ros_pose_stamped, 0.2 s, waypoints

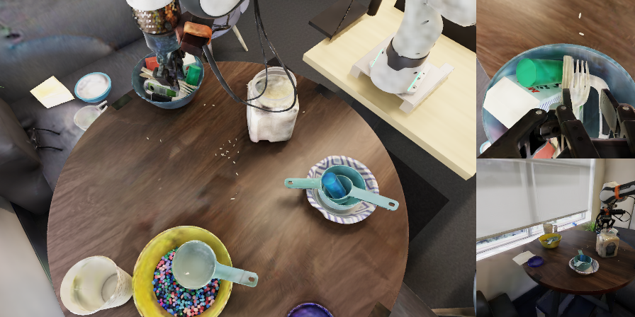R 668 -262 77, 0 0 -100, 81 59 0, 34. Camera 886 207 626, -30 -35 -89, -74 67 -1
pose: {position: {x: 0.6678, y: -0.2625, z: 0.0774}, orientation: {x: -0.453, y: -0.891, z: 0.002, w: 0.001}}
gripper: {position: 0.0339}

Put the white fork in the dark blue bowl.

pose: {position: {x: 0.6661, y: -0.2627, z: 0.0774}, orientation: {x: -0.453, y: -0.892, z: 0.001, w: 0.001}}
gripper: {position: 0.0337}
